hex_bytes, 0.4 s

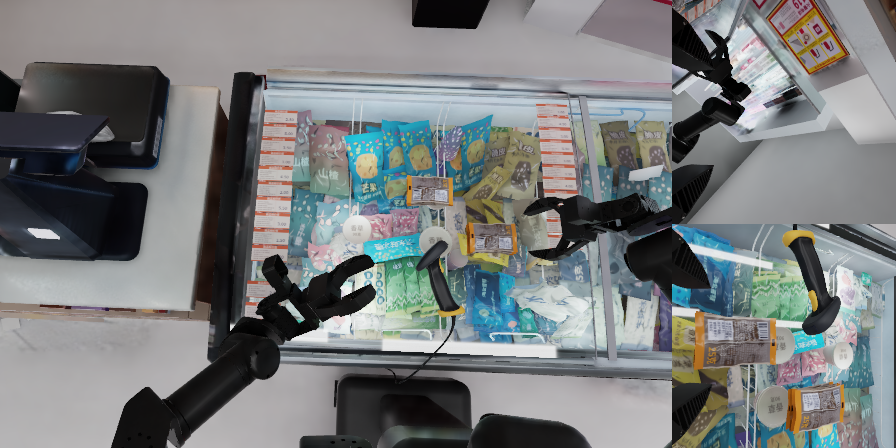R 438 986 224, -58 81 -2, 0 3 100, 86. L 76 825 113, 85 -40 34, -5 -71 -70, 86. Camera 1078, 0 97 24, 100 0 0

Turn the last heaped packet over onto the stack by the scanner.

6FC7DA4DC80B8017FA15E800800800800800800174
